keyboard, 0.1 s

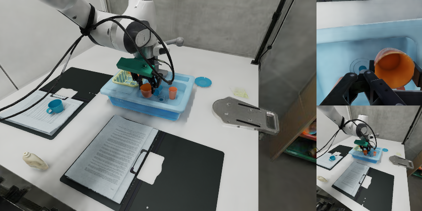R -50 445 574, 0 100 3, -90 -1 44, 57. Camera 559, 0 69 73, 100 0 0

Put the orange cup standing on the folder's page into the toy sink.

> f7 x39
